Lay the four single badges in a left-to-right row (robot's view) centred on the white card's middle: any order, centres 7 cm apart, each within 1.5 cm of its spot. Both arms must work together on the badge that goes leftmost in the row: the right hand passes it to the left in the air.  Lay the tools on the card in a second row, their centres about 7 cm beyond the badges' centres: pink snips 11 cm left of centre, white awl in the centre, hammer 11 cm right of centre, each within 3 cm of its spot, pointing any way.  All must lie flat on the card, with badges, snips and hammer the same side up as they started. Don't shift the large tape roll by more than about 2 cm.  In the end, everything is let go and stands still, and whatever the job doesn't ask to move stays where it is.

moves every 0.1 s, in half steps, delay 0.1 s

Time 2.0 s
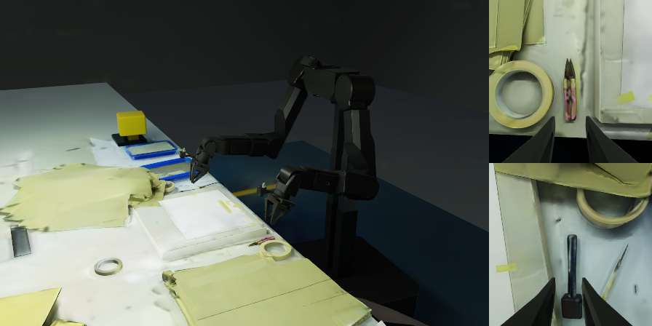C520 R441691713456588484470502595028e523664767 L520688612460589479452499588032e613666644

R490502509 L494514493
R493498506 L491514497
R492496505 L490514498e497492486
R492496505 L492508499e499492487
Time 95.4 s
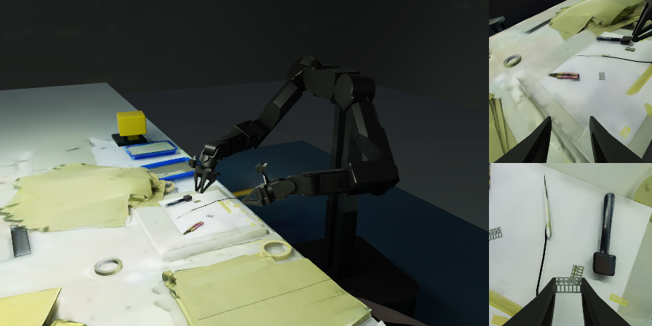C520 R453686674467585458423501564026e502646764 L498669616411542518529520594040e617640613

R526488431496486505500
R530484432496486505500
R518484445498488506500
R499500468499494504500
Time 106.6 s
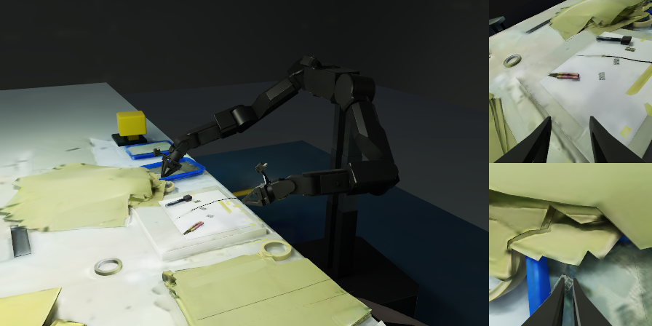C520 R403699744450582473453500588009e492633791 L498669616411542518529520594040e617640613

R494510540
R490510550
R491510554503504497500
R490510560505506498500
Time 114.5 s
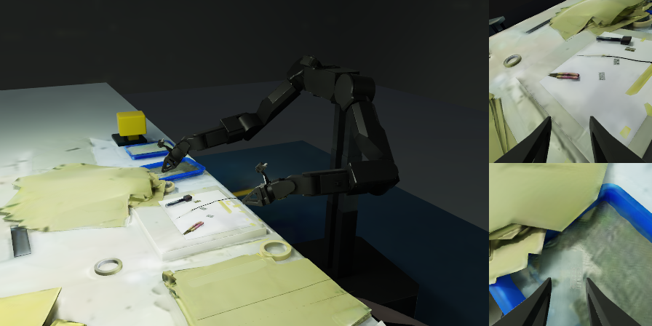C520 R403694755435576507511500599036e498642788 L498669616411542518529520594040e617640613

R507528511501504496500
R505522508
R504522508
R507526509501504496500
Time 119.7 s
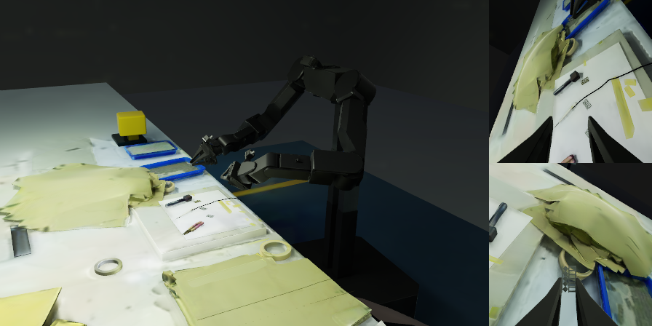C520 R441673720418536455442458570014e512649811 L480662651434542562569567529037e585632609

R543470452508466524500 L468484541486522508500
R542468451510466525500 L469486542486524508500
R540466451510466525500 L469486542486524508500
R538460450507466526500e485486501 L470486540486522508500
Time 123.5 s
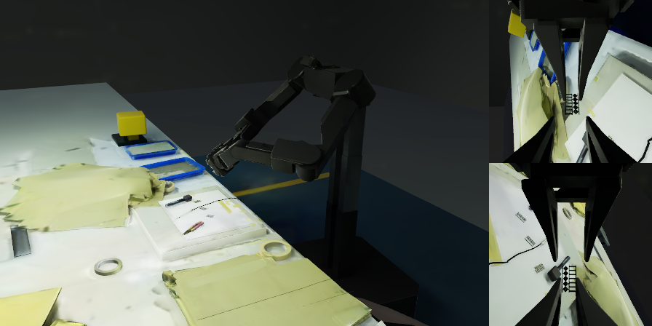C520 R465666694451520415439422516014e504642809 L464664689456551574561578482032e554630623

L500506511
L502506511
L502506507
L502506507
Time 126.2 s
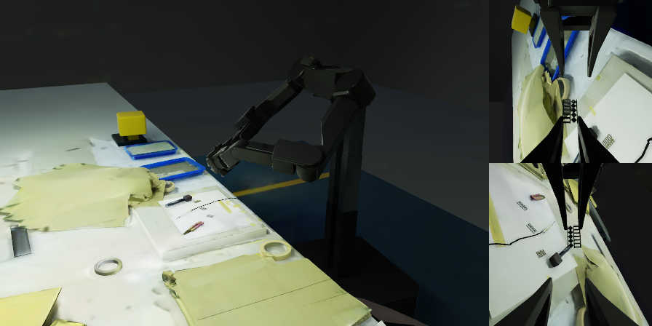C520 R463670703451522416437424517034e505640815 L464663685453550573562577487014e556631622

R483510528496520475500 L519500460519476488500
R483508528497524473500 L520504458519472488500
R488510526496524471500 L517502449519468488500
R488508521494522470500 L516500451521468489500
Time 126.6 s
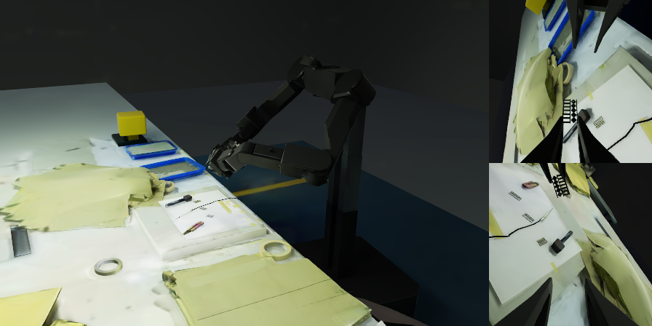C520 R461672707444530423428436527034e508641817 L465661676443545568568573509014e564635620

R489508517494522470500 L517500455521470491500
R490506515495522473500 L519500456521470489500
R495504509493520474500 L517500453521468489500
R497502501492516480500e516522491 L517500453519468490500
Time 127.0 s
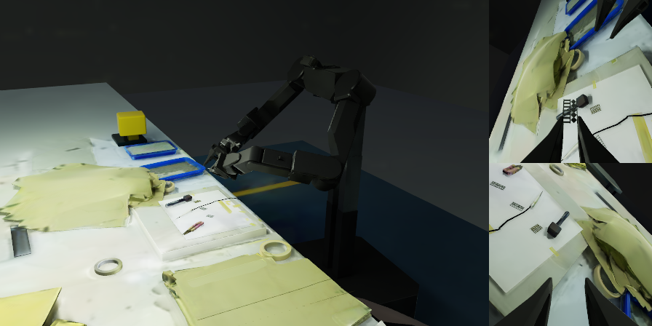C520 R458674712439541432422452540034e509643818 L466660667431541560568564535014e573641620

R499502502495510485500e515520493 L519502456521468491500
R503502499495506492500 L517502455521470491500
L516506457521470489500
R504502495 L515518461521468491500
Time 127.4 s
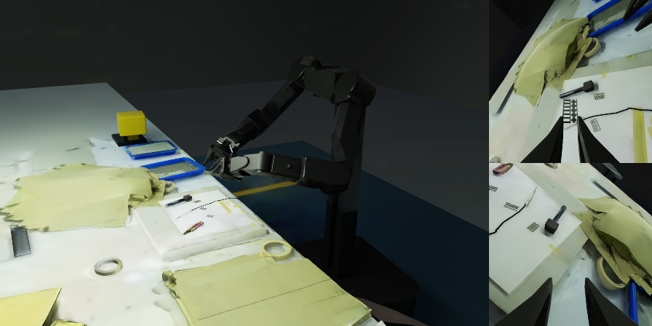C520 R457675713438544435422458546034e511645817 L468660657421539548562552559014e580648623

R503500497 L514532467521470491500
L517544477524472488500
L513546471523470489500
L513546464523470489500
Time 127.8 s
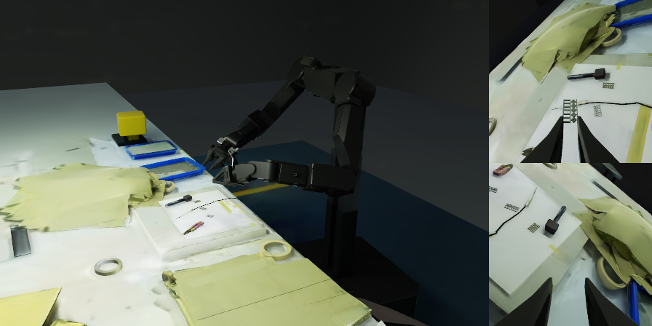C520 R457675713438544435422459547034e512645817 L470664648414539534548540578014e587653627

L515552465525470486500
L516552463524468488500
L515552465524468488500
L516554468525468486500
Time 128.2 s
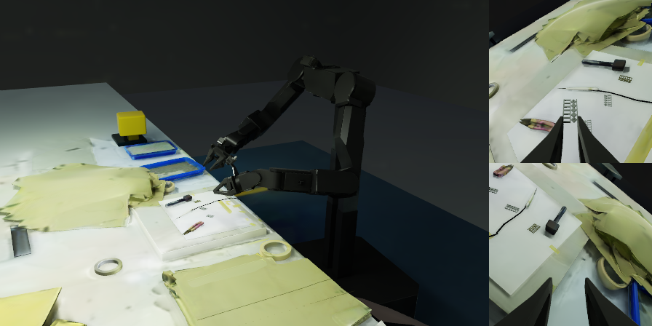C520 R457675713438544435422459547034e512646817 L471671639411541519531524592014e590659633

L515552465524468488500
L514550467523470489500
L517554466524470488500
L515546476519478490500
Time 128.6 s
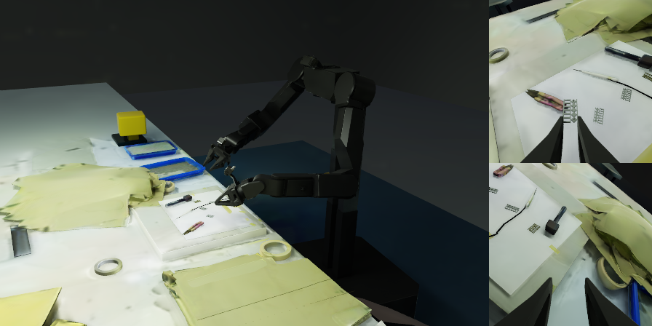C520 R457675713438544435422459547034e512646817 L472679630411546505510509599014e592663639

L511536487514484492500
L503538497508492495500
L496542505505498498500
L494544504
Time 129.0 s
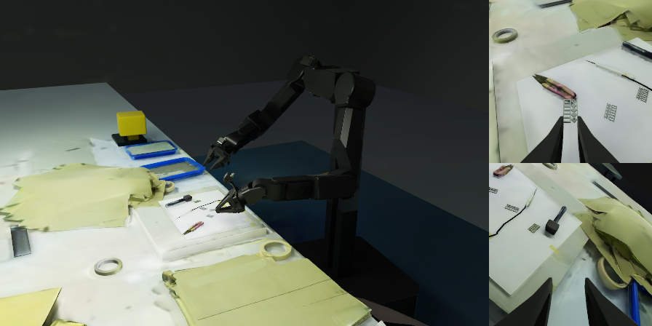C520 R457675713438544435422459547034e512646817 L473684627412548499500502600014e591665642

L493536506
L492526510
L491516507
L491508507
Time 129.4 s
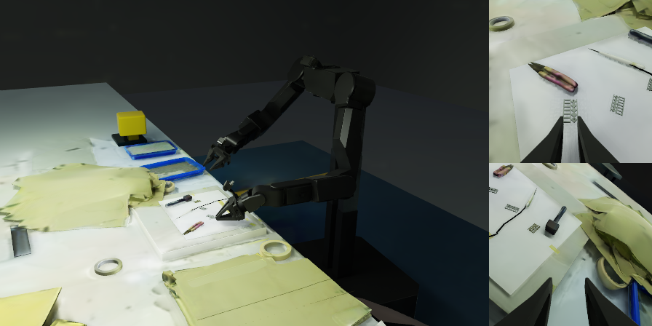C520 R457675713438544435422459547034e512646817 L473691626413550499499500600014e591665642

L491508507
L491510507
L493508508
L493506508
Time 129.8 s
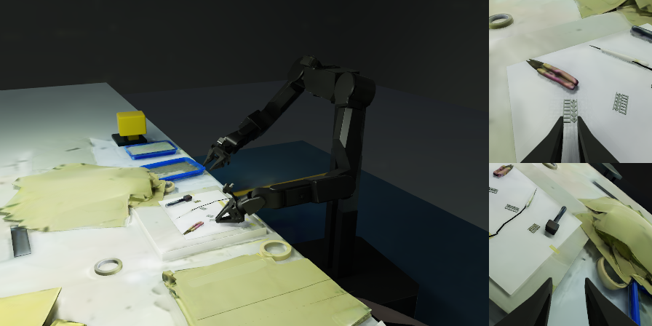C520 R457675713438544435422459547034e512646817 L473693626413550499499500600014e590665642

L493504508
L493502508
L493500508
L493498508
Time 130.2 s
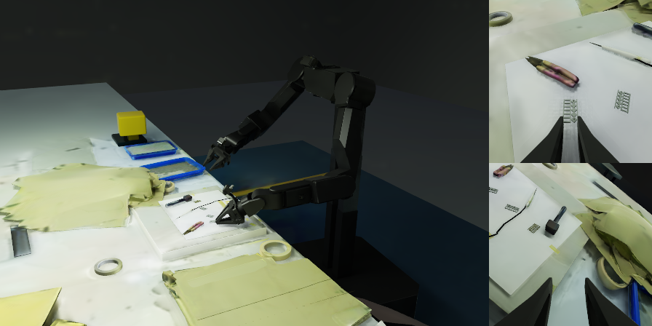C520 R457675713438544435422459547034e512646817 L473694626413550499499500600014e590665642

L493498508
L493498508
L493498506
L495498502
hold
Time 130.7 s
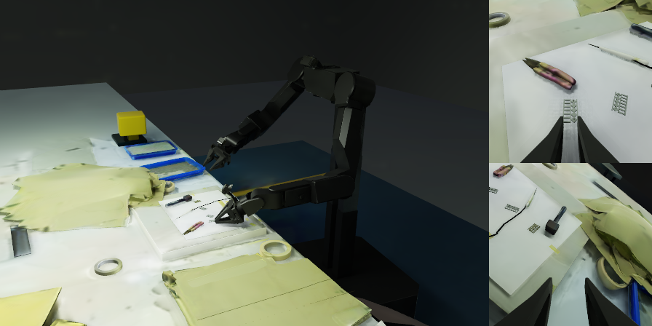C520 R457675713438544435422459547034e512646817 L472694627413550500500500600014e590665642

hold
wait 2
L500500500500500500523
L500500500500500500523
L500500500500500500515
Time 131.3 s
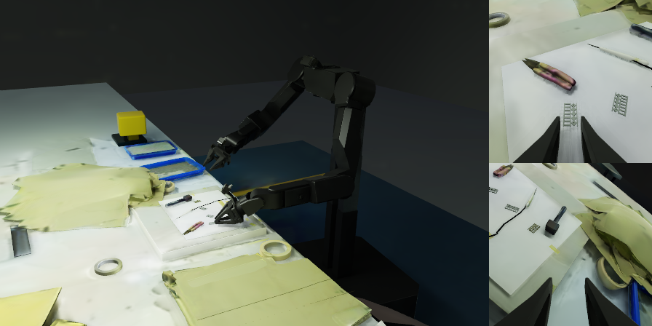C520 R457675713438544435422459547034e512646817 L472694627413550500500500600028e589665642

hold
hold
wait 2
L517484500
L534470500
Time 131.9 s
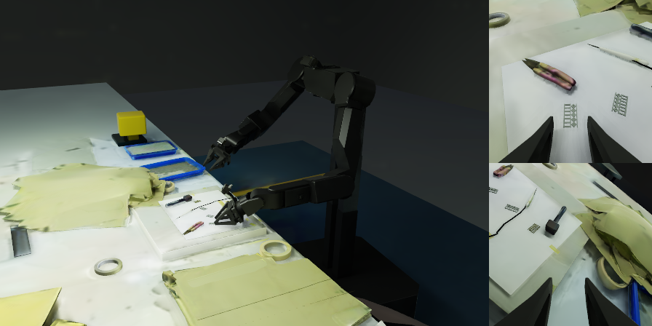C520 R457675713438544435422459547034e512646817 L472694627414551500500501600036e590665642

L546456502499502502500
L557464496500502496500
L540472496496508488500
L517472500494514483500
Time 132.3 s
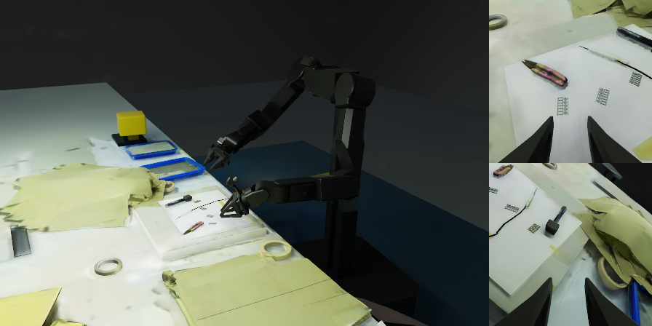C520 R457675713438544435422459547034e512646817 L478688630416554503503500600036e594665642

L495476507494518481500
L477468511492520480500
L473472509493520478500
L478484507494520476500
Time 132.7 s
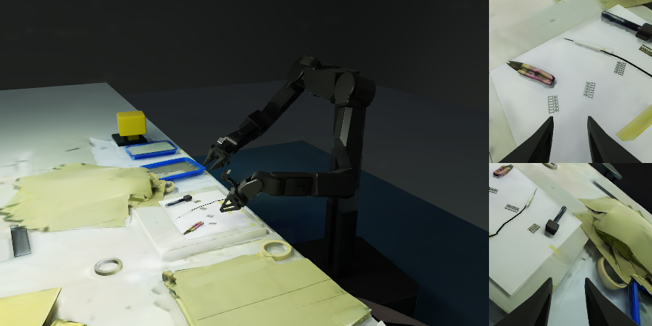C520 R457675713438544435422459547034e512646817 L477684634427567511518503598036e589661637

L485494505493520474500
L483494505495520475500
L482490504495518475500
L482492502494516476500
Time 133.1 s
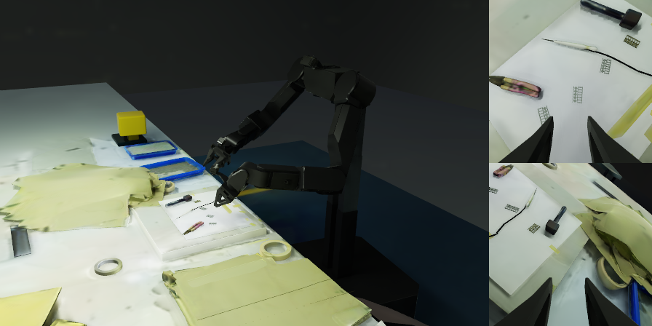C520 R457675713438544435422459547034e512646817 L473682638443580518534503594036e577655633

L487494506497512484500
L493500506500508487500
L495516513503504493500
L491522514
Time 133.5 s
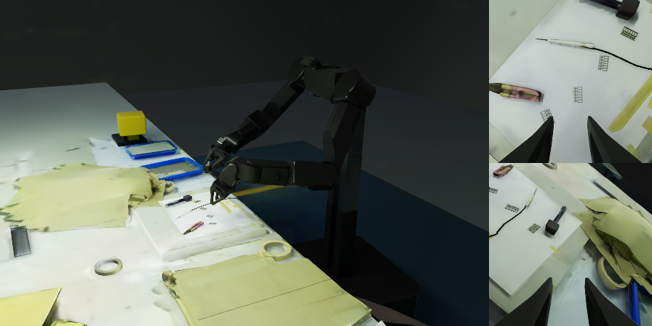C520 R457675713438544435422459547034e512646817 L470681638454586520541501591036e570650630

L493524512
L498516506
L499512504
L496512505
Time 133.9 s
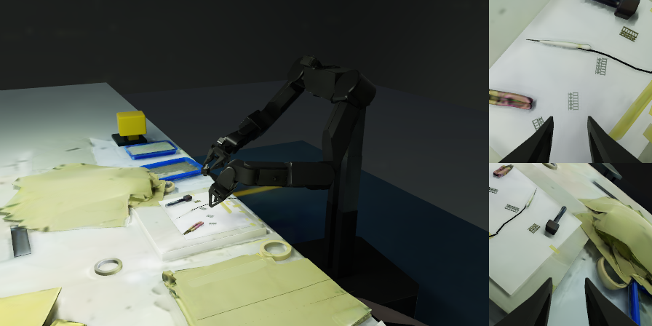C520 R457675713438544435422459547034e512646817 L469684640454587521542500591036e568650632

L495514507
L495514507
L494514504
L497508503
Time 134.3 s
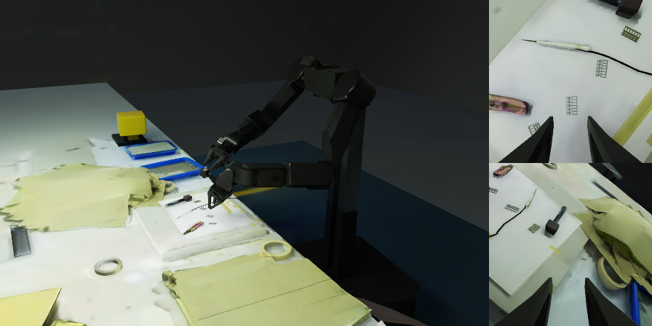C520 R457675713438544435422459547034e512646817 L468687642454586521542500591036e567650632

L499504502
hold
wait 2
L495514502
L490524505
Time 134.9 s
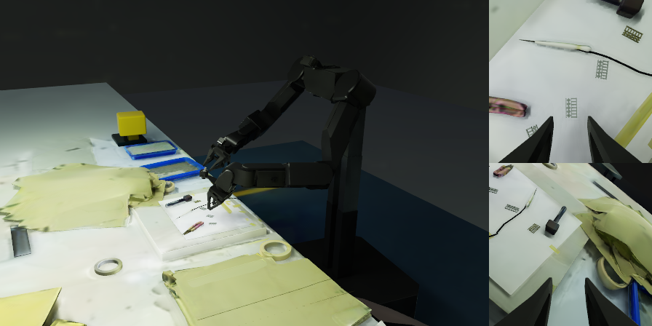C520 R457675713438544435422459547034e512646817 L467688642454586521542500591036e567650633

L493524508
L496522505
L497518501
L500516500
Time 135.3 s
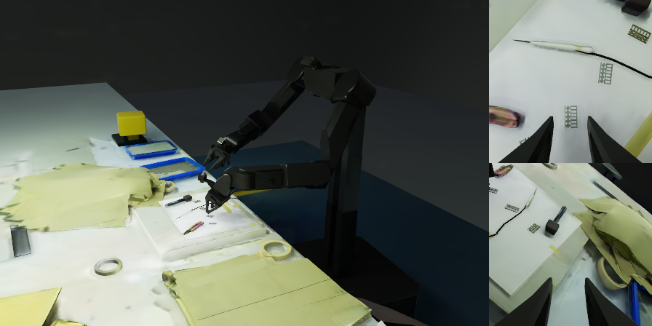C520 R457675713438544435422459547034e512646817 L465692643454586521541500591036e565650634

L499514502
L499516502
L500510500
L500508500
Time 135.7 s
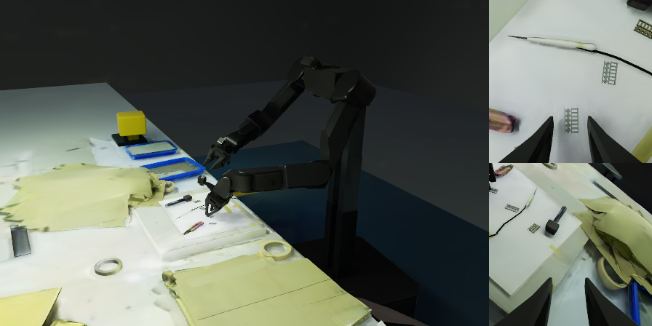C520 R457675713438544435422459547034e512646817 L465695643454586521541500591036e565650634

L500506500
L500508500
L501508503
L501506503500500500473
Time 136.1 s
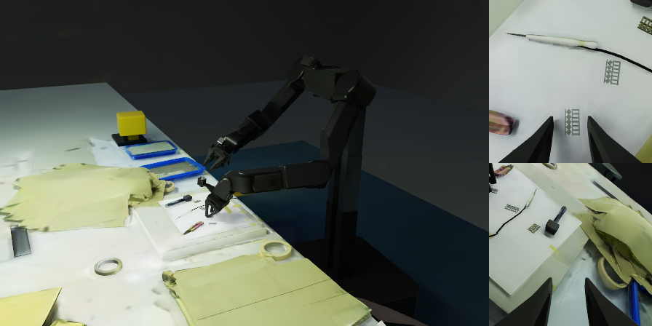C520 R457675713438544435422459547034e512646817 L465696643454586521541500591036e564650634

L501502503500500500473
L502502501500500500485
L501500503500500500494
L502502501500500500494
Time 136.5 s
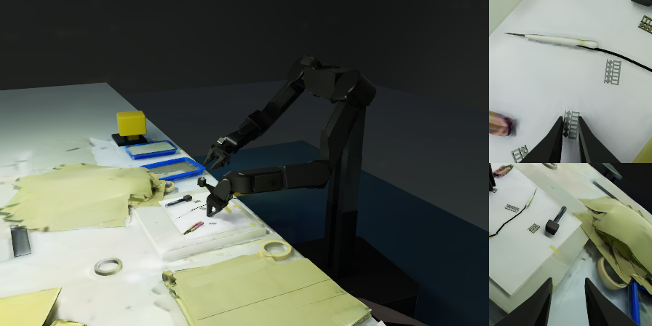C520 R457675713438544435422459547034e512646817 L465696643454586521541500591015e564650634

L501500503500500500494
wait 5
L500494500
L500486500
L492482504
L485482505
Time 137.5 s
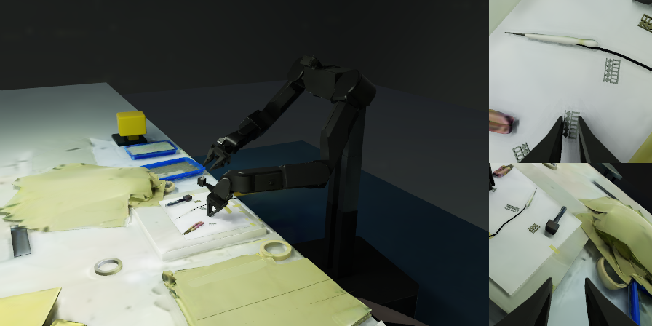C520 R457675713438544435422459547034e512646817 L465695643455587519541501591015e564650634

L483490506
L480494503
L484496496
L491504495
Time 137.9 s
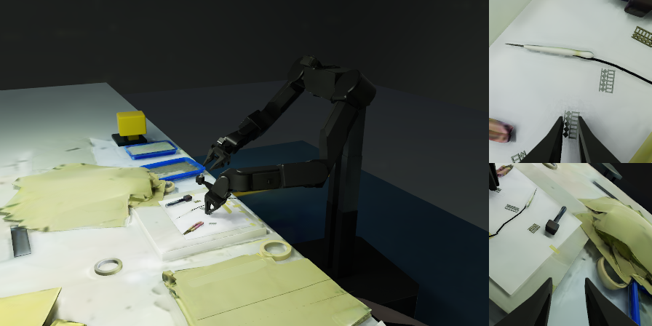C520 R457675713438544435422459547034e512646817 L463694645454586521541500591015e563649635

L496508494
L496504494
L496498494
L495496496
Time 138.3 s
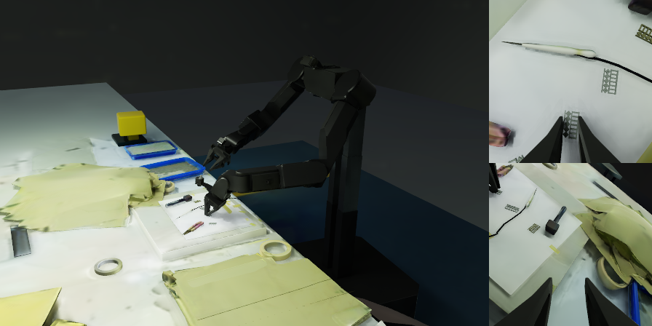C520 R457675713438544435422459547034e512646817 L463696645454587521541500591015e562649635

L495496496
L495494496
L495496496
L495496496
L497498497
hold
